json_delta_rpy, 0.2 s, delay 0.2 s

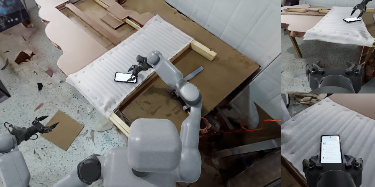R 665 106 110, 6 61 -79, 100 -5 4, 89. L 298 565 131, 70 -41 -58, -51 -86 0, 89. Camera -89 5 1184, 49 0 -87, 2 -100 1

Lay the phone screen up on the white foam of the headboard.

{"right": {"position": {"x": 0.6, "y": -9.2, "z": 6.2}, "grip": 1.00}}
